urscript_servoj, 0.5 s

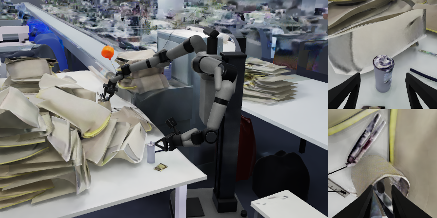R joints -53 34 -40 -43 -30 -9 -51, 618 -384 104, 39 -1 -92, 92 5 39, 24. L joints -17 100 -69 -95 71 -58 -39, 313 392 131, 73 -61 -31, -64 -77 -1, 59. Camera 443 1799 812, -10 -93 -34, -99 10 0
servoj([-0.9180, 0.5990, -0.6941, -0.7542, -0.5150, -0.1577, -0.8816]) # right
rq_move(186) # right
servoj([-0.2912, 1.7513, -1.1986, -1.6653, 1.2432, -1.0157, -0.6859]) # left
rq_move(88) # left

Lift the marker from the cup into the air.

servoj([-0.9158, 0.5949, -0.6848, -0.7471, -0.5244, -0.1645, -0.8829]) # right
rq_move(187) # right
servoj([-0.3108, 1.7878, -1.2133, -1.6957, 1.2592, -1.0122, -0.7067]) # left
rq_move(87) # left
